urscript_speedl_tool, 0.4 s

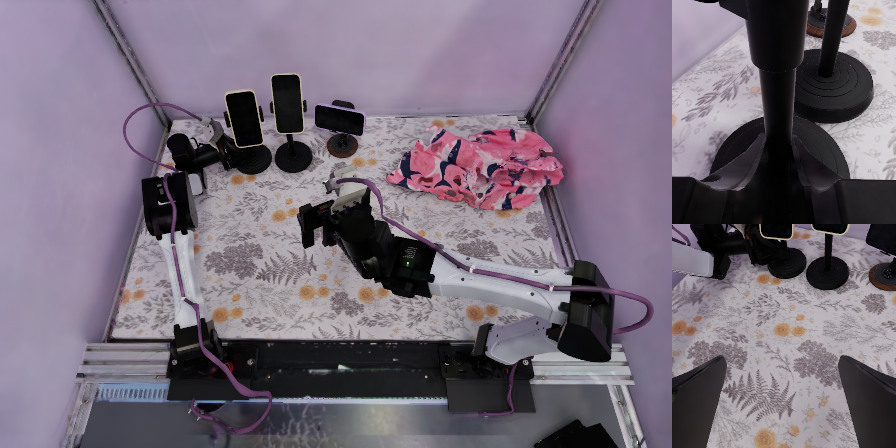R -52 670 422, -50 18 85, 87 14 48, 86. L -281 906 780, 90 1 43, 43 1 -90, 16. Camera 955, -3 87 50, 100 3 0

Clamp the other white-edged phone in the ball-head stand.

speedl(in_tool([-0.004, 0.001, 0.000, 0.00, -0.01, 0.00]), a=5) # right
rq_move(0) # right
speedl(in_tool([-0.006, 0.000, 0.000, 0.01, 0.00, -0.02]), a=5) # left
rq_move(94) # left
